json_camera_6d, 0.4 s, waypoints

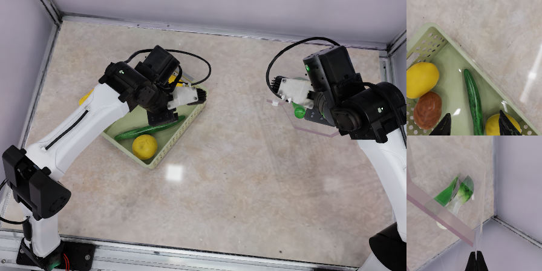R 258 -96 694, 16 -29 94, 22 -92 -32, 1. L -84 -64 832, 27 17 95, 18 96 -23, 48. Camera 920, 1 -32 -95
{"right": {"position": [0.258, -0.096, 0.694], "rotation": [-0.962, -0.257, 0.090, 0.216, -0.923, -0.317], "gripper": 0.001}, "left": {"position": [-0.084, -0.064, 0.832], "rotation": [0.944, -0.234, -0.230, 0.182, 0.956, -0.229], "gripper": 0.048}}

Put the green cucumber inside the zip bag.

{"right": {"position": [0.259, -0.096, 0.693], "rotation": [-0.961, -0.261, 0.094, 0.219, -0.922, -0.319], "gripper": 0.000}, "left": {"position": [-0.103, -0.055, 0.864], "rotation": [0.950, -0.302, -0.081, 0.266, 0.916, -0.300], "gripper": 0.047}}
